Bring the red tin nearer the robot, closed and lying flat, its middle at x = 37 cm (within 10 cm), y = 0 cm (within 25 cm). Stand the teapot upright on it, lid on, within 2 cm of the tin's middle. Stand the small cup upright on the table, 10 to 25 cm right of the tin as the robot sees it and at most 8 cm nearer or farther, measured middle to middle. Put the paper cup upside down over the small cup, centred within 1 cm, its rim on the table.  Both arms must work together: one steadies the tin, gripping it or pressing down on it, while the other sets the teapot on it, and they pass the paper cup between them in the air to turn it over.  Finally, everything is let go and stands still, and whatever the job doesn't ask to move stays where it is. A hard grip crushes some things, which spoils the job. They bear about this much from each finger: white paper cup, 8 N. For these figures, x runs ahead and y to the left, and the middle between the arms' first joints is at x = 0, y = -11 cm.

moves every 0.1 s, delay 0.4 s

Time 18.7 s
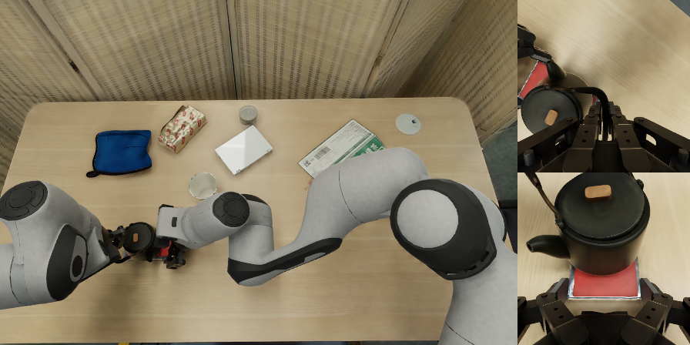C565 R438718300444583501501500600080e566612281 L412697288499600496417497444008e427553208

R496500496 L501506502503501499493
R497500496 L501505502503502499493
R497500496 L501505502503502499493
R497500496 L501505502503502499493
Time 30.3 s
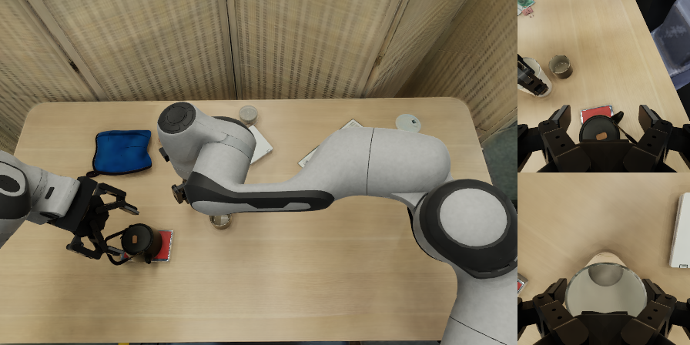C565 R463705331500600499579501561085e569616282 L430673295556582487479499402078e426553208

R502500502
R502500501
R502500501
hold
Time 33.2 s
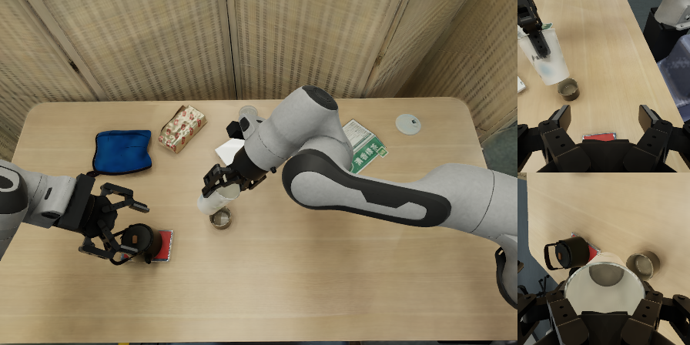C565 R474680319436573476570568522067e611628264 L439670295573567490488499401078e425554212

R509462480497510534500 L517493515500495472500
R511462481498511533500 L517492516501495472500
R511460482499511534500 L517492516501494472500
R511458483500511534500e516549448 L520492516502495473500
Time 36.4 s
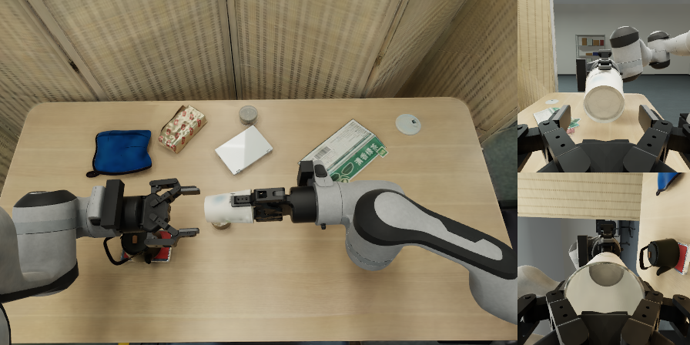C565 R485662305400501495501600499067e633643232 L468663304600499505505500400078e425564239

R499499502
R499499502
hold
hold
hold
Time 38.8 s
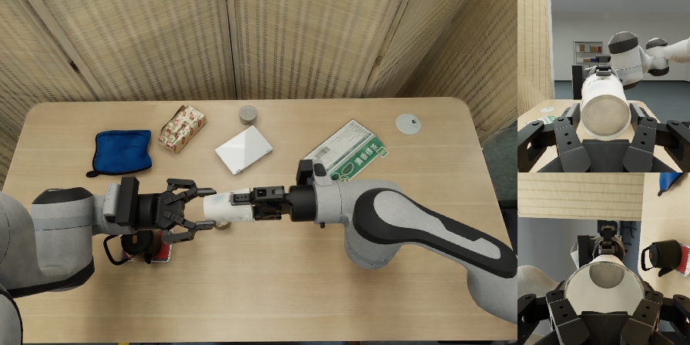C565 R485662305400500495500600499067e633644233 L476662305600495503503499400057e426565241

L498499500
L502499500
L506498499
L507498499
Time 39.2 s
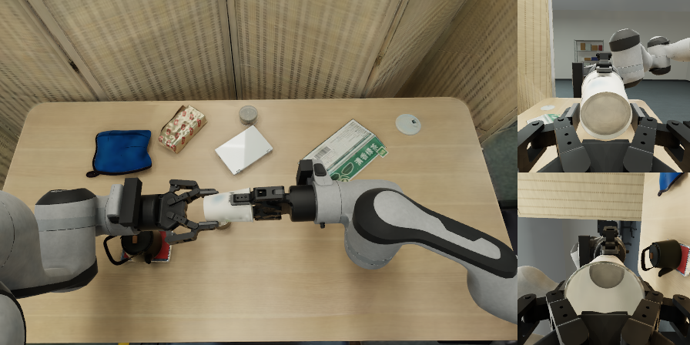C565 R485662305400500495500600499067e633644233 L477663305600496504504499400057e427565241

L508498499
L509498499
L508497499
L509497499
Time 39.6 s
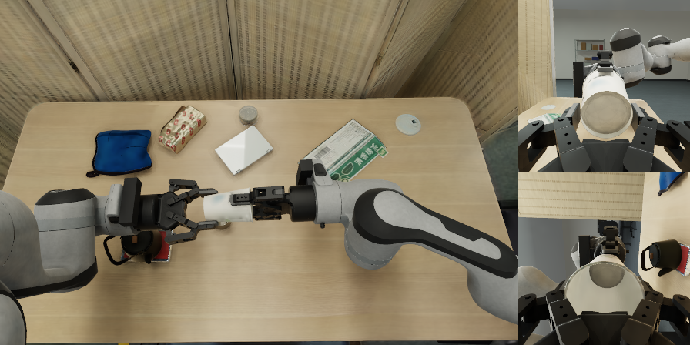C565 R485662305400500495500600499067e633644233 L477663305600496504504499400057e427565241

L510496499
L508496499
L507496499
L506496498
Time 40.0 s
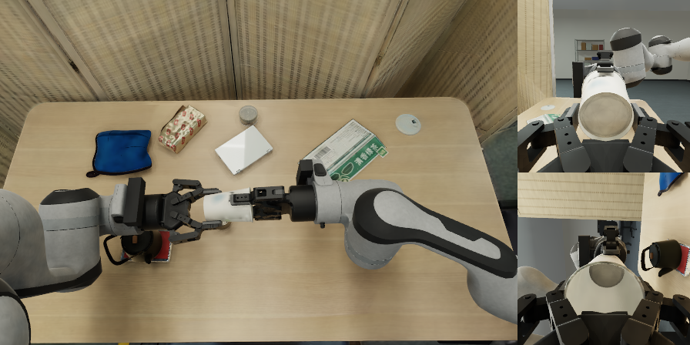C565 R485662305400500495500600499067e633644233 L479664305600496504504499400057e428565241

L504496498
L503496498
L503497498
L503497498
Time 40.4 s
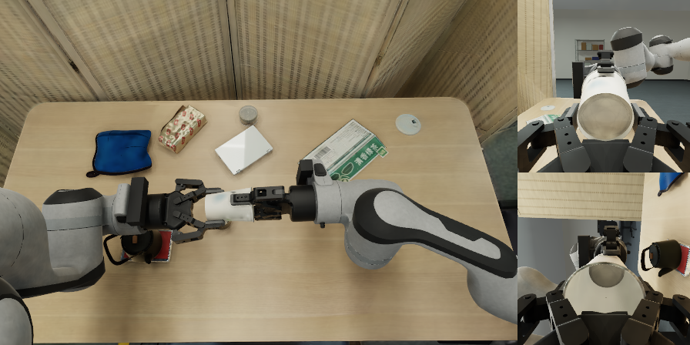C565 R485662305400500495500600499067e633644233 L480664306600496505504499400057e428565241

L502497498
L502498498
R499501498 L501498498
R499501498 L501498499
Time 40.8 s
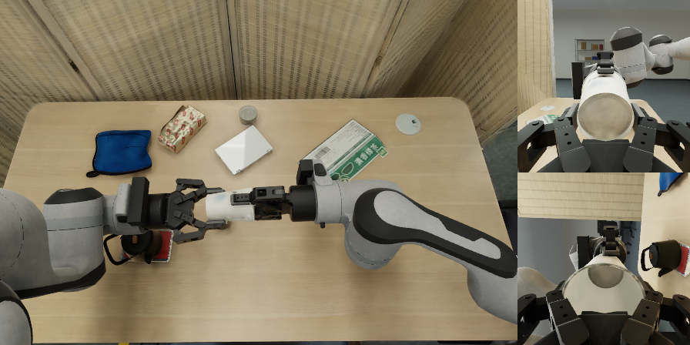C565 R485662305400500495500600499067e633644233 L480663305600496505504499400057e428565240

hold
hold
hold
R499501499500500500518
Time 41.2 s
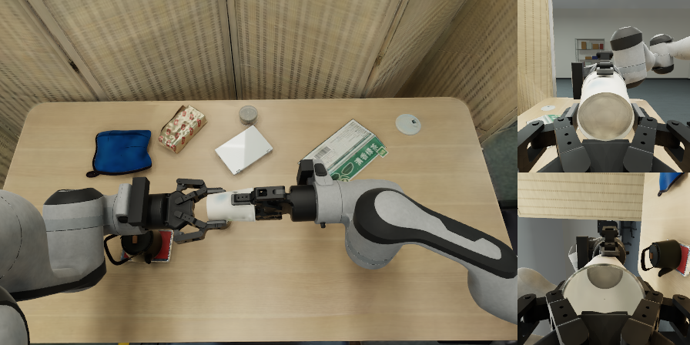C565 R485662305400500495500600499067e633644233 L481663305600496505505499400057e428564240

R499501499500500500518
R499501499500500500515
R500501500500500500506 L497500501
L495502502
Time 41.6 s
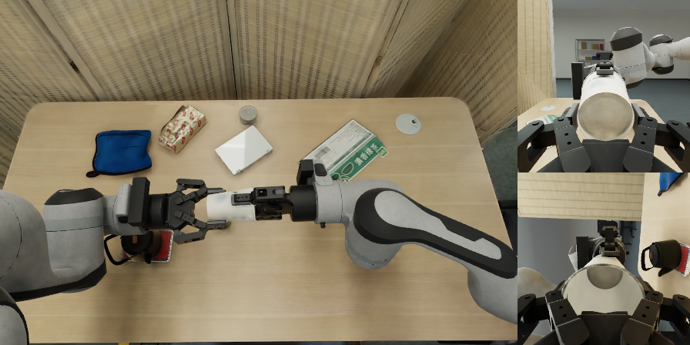C565 R485662305400500495500600499069e633644233 L481663305600496505505499400057e428564240

R500501502 L495502502
R500501502 L495502501
R501501502 L496502501
R501501502 L497501501
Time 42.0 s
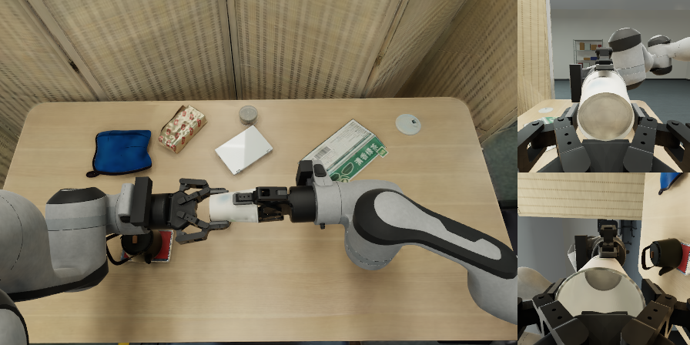C565 R485661305400500495500600499085e633644233 L482662305600496504504500400057e428564239

R501501502
R501501502
R509500502
R518500502
R529500501
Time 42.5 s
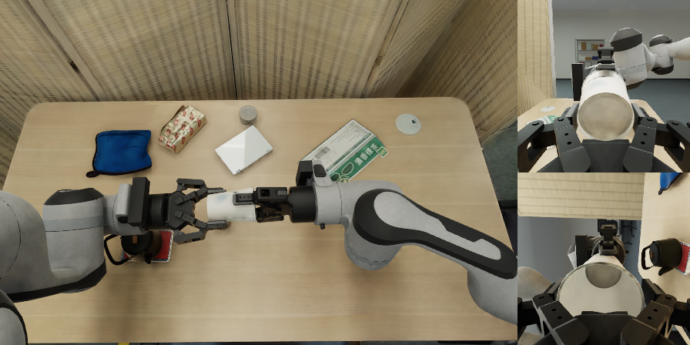C565 R485662305400500495500600499085e633644232 L481663305600496505505500400057e428564239

R538499500e510477472
R542499499e510472469
R543498498
R540498498500499496500 L499504501500500504500
R536497498500499492500 L497506502500500508500
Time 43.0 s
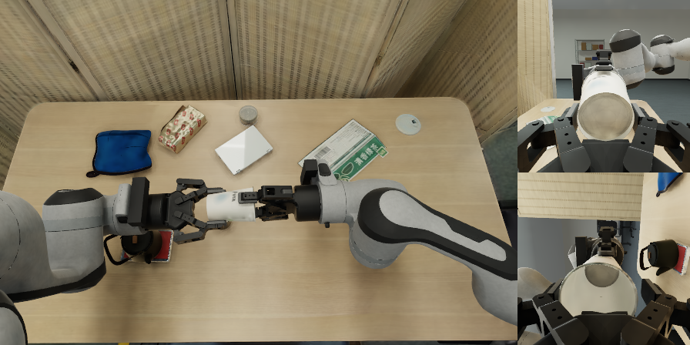C565 R488662306400500495500600500085e634642230 L481662305600496505505500400057e428564239

R531497498499499486500e499438484 L494512504500500515500
R527498497499499480500e495426488 L492515506500500522500
R525501496498499475500 L491515507499501527500
R524503494497499472500 L491513507500501530500
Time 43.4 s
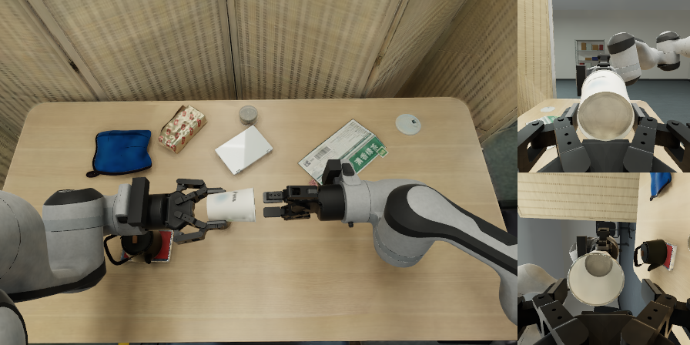C565 R501663307400502496502600501085e636636221 L481663305600496505505499400057e428564239

R524506492496499471500 L491511507500500531500
R525508490496499470500 L491511507500500531500
R526510490496499469500 L490512506500499531500
R527511490496500469500 L490513505500499531500
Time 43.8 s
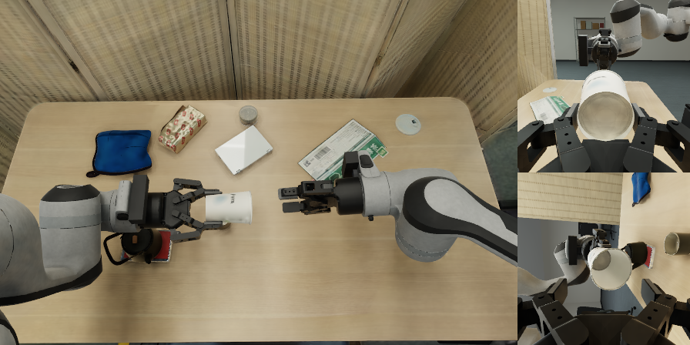C565 R509663309402518497518598504085e636622217 L478669307599514505505499400057e429562236

R528511491496501469500 L490514505500499530500
R528511492497501470500 L490514504500499530500
R528511492497501470500 L490514505501499530500
R528511492497501470500 L489514505501499530500
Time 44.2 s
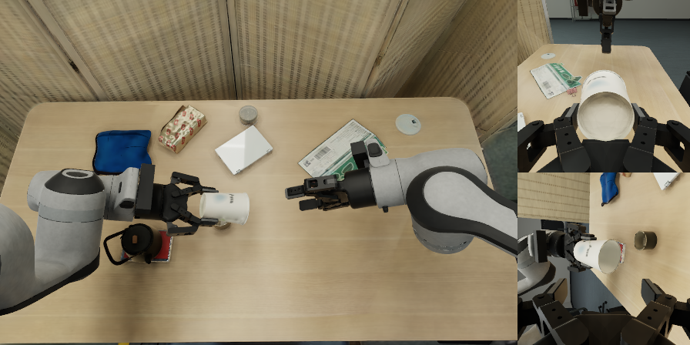C565 R516663309410543497542590505085e631602215 L474673309591542503504499400057e431558228

R528511493497502470500 L489513506501499530500
R529510494497502470500 L489512506502499530500
R528509495497502471500 L489512508502498530500
R528508496498502472500 L489511509503498529500
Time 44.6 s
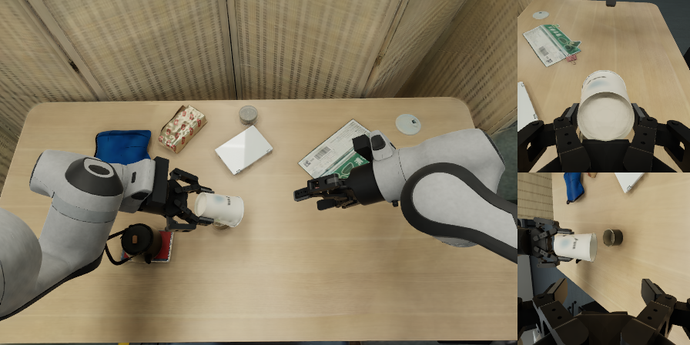C565 R523665309424565497565576506085e621585211 L471679311575566501504498400057e433557223

R523507498498502477500 L492511509503498527500
R518504499498503483500 L494510509504498524500
R513502499498503488500 L497509508504498519500
R509500500498503493500 L502508508504498513500
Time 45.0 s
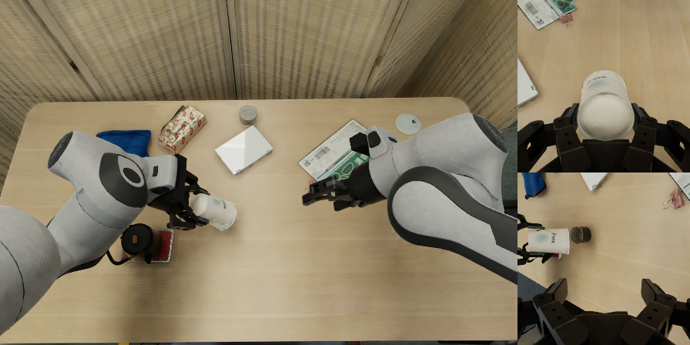C565 R531668308447585498585553507085e609572208 L466686312550587498503496400057e435556222

R506498500499502496500 L505508507504499508500
R504496500499502498500 L507507507504499505500
R503495500 L508507507504499504500
R502495500 L509506508504499504500
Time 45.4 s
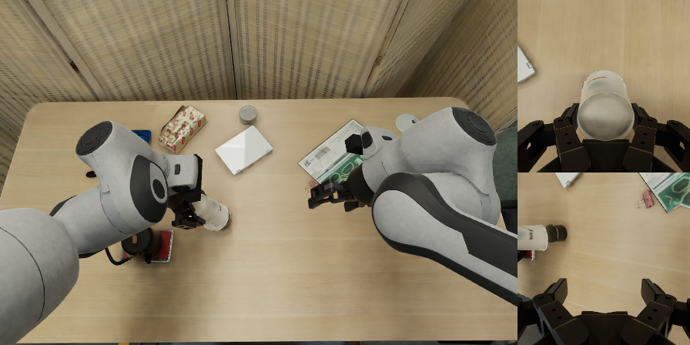C565 R535670308459591498591541507085e602566208 L464688313533594497504496400057e437556222

R501495500 L508504508504499504500
R500497500 L507501508504499503500
L506499509504499503500
L505498509504499502500
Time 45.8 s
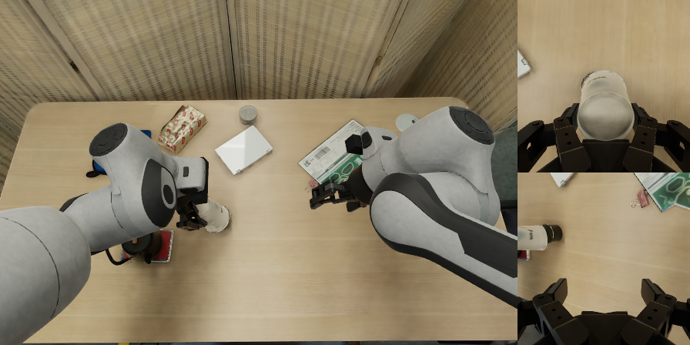C565 R536670308461592498592539506085e601566207 L465691313529596497504496400057e438557224

L505498509504499502500
L505498509504499502500
L505498507504499502500
L504498505
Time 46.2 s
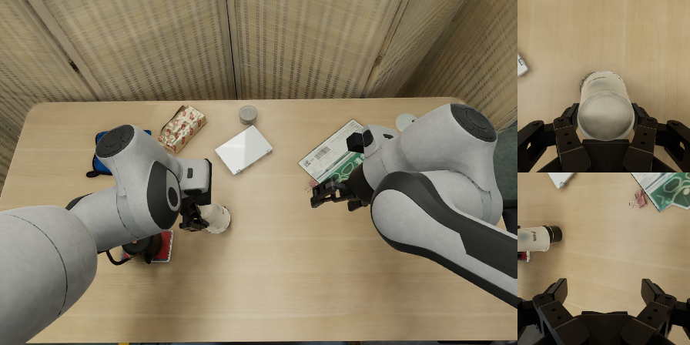C565 R536669308462592498592538504085e601565207 L466692313528596497504495400057e438557225

L502499503
hold
hold
hold
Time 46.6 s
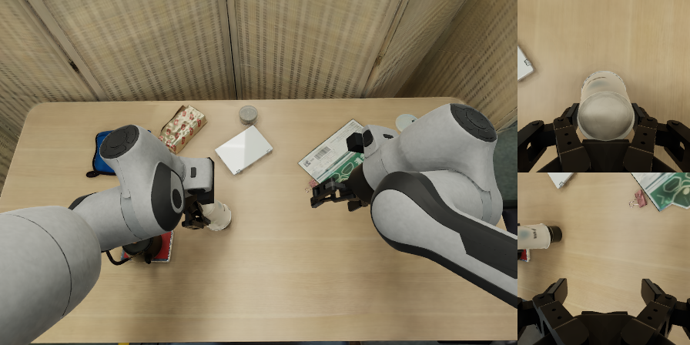C565 R536669308462592498592538504085e601565207 L467692314526597500505499400057e439558225

hold
hold
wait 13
L501502500500500498500
L503504500500500497500
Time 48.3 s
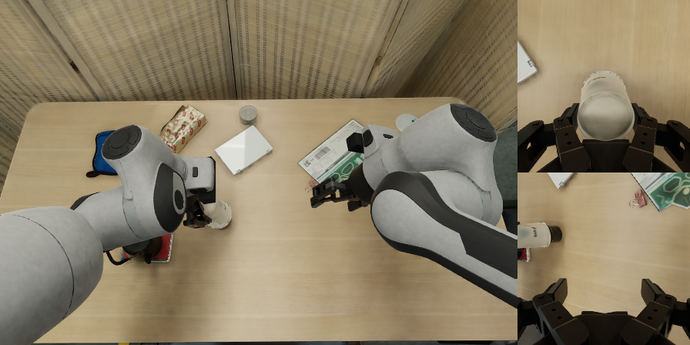C565 R536669308462592498592538504085e601565207 L467692315525597501506500400057e439558225

L503505500500500497500
L506506500
L508507501
L508506501
L510506501500501501500
L512507501500502504500
L512505502500501504500
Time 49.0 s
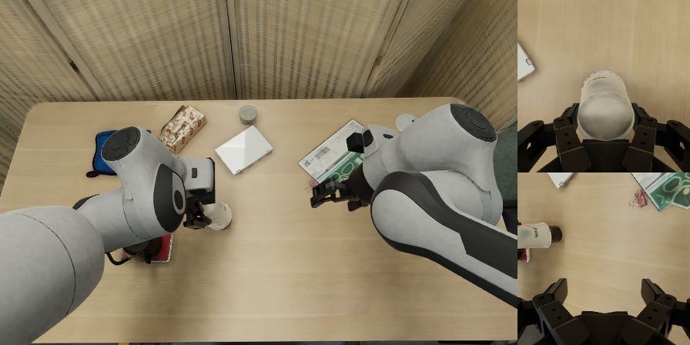C565 R536669308462592498592538504085e601565207 L467693315526597501507499400057e439558226

L514505502500501507500
L514505503500500510500
L513505504500500509500
L513505504500499511500
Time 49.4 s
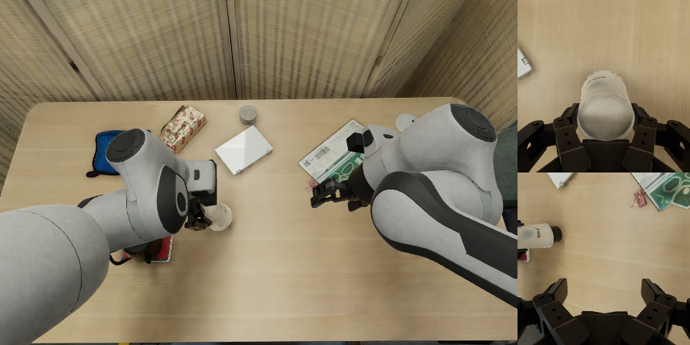C565 R536669308462592498592538504085e601565207 L467695314524597500506499400057e439558227

L512506505500499512500
L509505505500499510500
L509506505500499507500
L506508504500499506500
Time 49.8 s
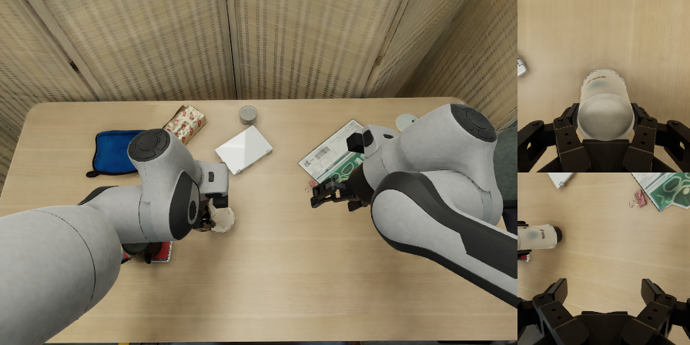C565 R536669308462592498592538504085e601565207 L469696314515599499505499400057e441559228

L503509504499499504500
L502510504
L503509505
L503506505
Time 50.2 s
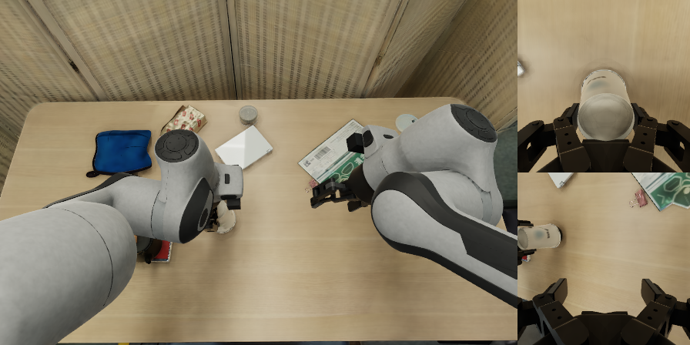C565 R536669308462592498592539504085e601565207 L471698314505600500505500400057e443560229

L504503505
L504502505
L504501505
L504501505
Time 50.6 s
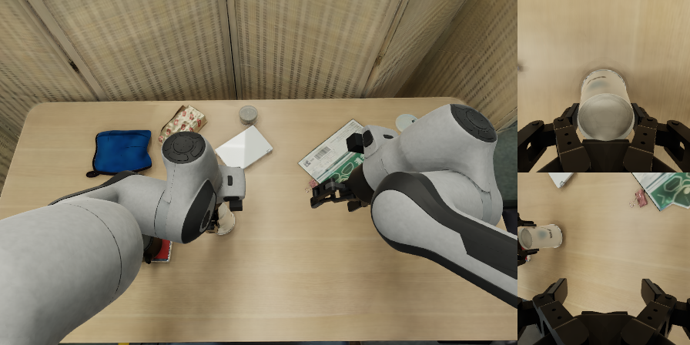C565 R536669308462592498592539504085e601565207 L471700314503600499505499400057e444560231

L504501504
L503501503
L502500501
hold
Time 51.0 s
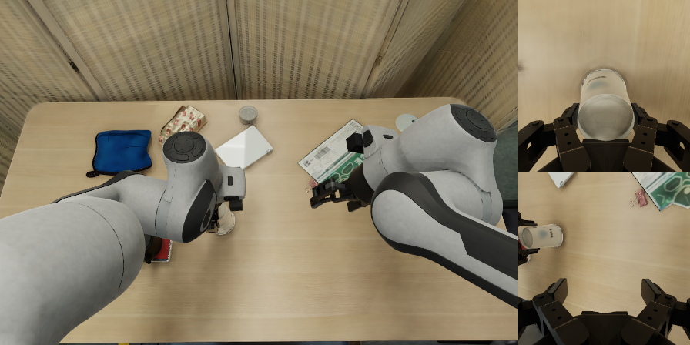C565 R536669308462592498592539504085e601565207 L471701314502600499505499400057e444561231

hold
hold
hold
L500499499500500500528
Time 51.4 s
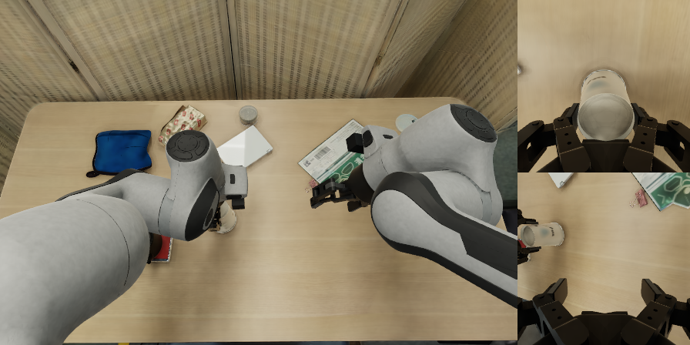C565 R536669308462592498592539504085e601565207 L472701315502600499506499400057e445561232

L500499499500500500528
L500499499500500500524
L500499499500500500516
L500499499500500500507
hold
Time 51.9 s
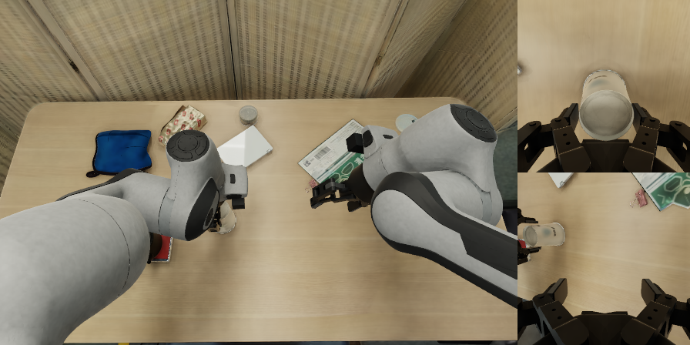C565 R536669308462592498592539505085e601565207 L472701315502600499506499400065e445561232

hold
hold
hold
hold
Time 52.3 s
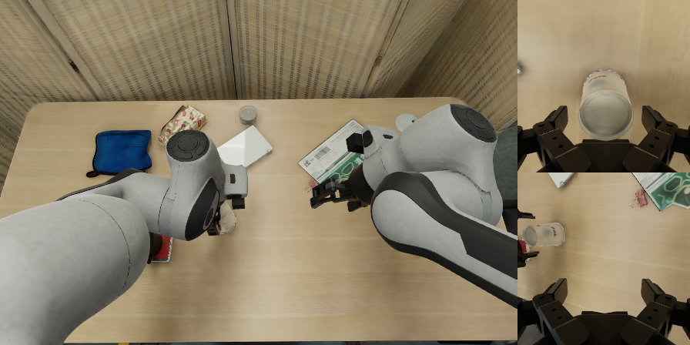C565 R536669308462592498592539505085e601565207 L472701315502600499506499400085e445561232

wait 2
L499492499
L499484498
L499472497
L497463495
L491456494
L485454494
L476454495
L470455496
L471464496
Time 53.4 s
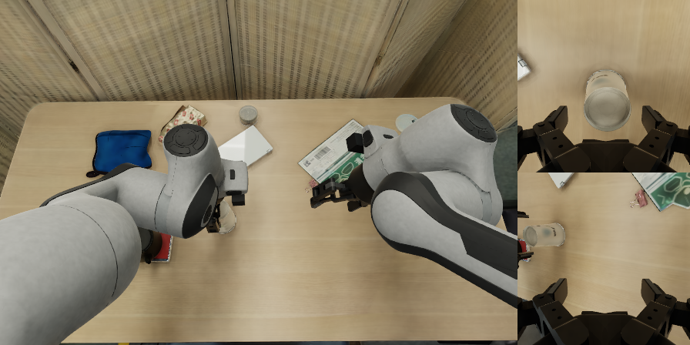C565 R536669308461592498592539505085e601565207 L472694316502600500506500400085e443559228

L475472496
L483484496
L490493495498503500500
L493498495498503500500
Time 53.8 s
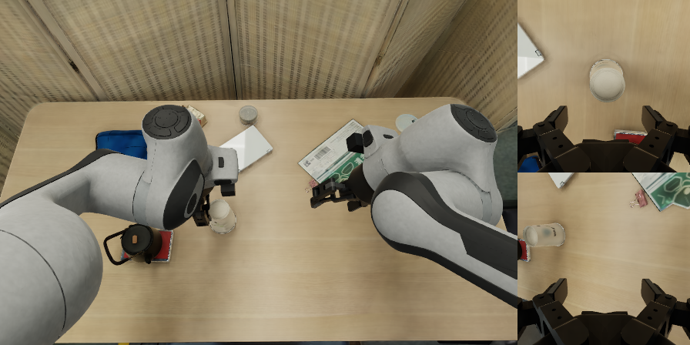C565 R536669308461592498592539505085e601565207 L467681316502600501507500400085e439556219

L495501495498503500500
L495501495498503500500
L495501495498503500500
L495500496499503500500
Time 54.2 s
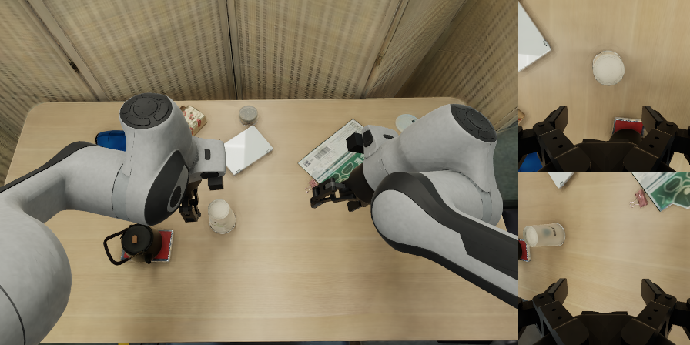C565 R536669308461592498592539505085e601565207 L463676316502600501508501400085e436555215

L497500497
L499499498
L501499498
L502499498
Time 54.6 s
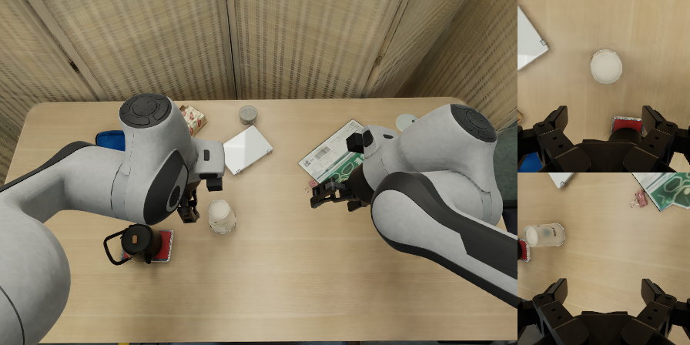C565 R536669308461592498592539505085e601565207 L462676315502600500507500400085e436554215

L502499499
hold
hold
hold
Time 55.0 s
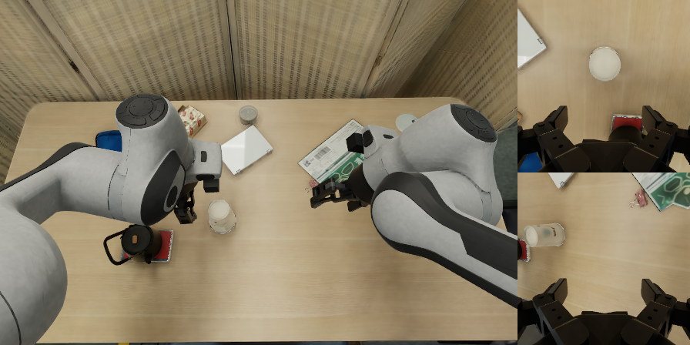C565 R536669308461592498592539505085e601565207 L461676315502600499505499400085e436554215

hold
hold
hold
hold
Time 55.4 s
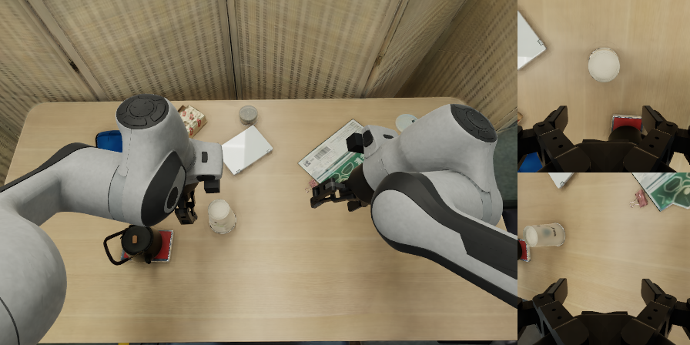C565 R536669308461592498592539505085e601565207 L462676314502600500505499400085e436554214

hold
hold
hold
hold
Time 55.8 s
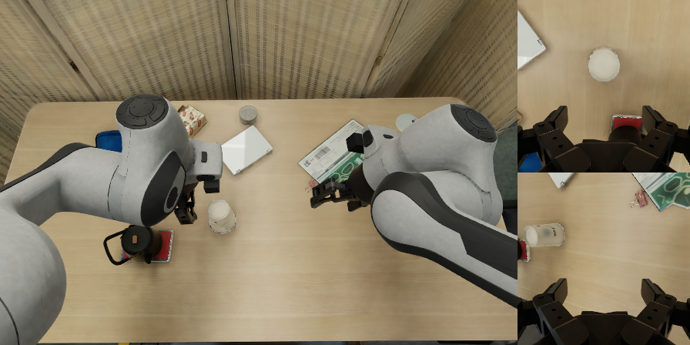C565 R536669308461592498592539505085e601565207 L462676314502600500505499400085e436554214

hold
hold
hold
hold
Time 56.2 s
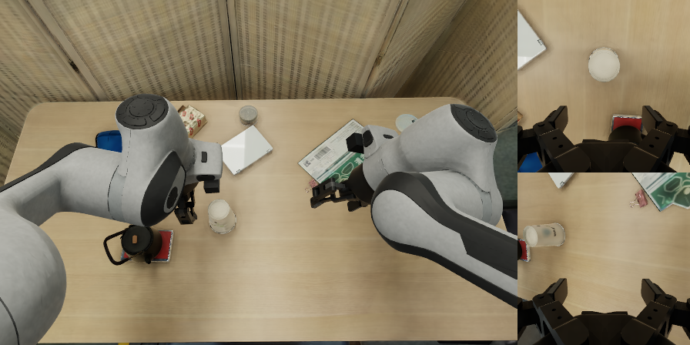C565 R536669308461592498592539505085e601565207 L462676314502600500505499400085e436554214

hold
hold
hold
hold
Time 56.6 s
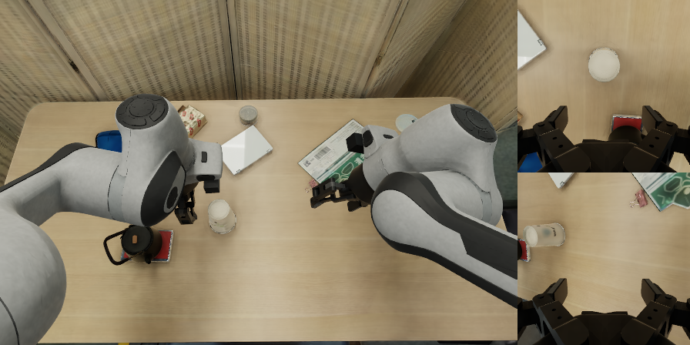C565 R536669308461592498592539505085e601565207 L462676314502600500505499400085e436554214

done
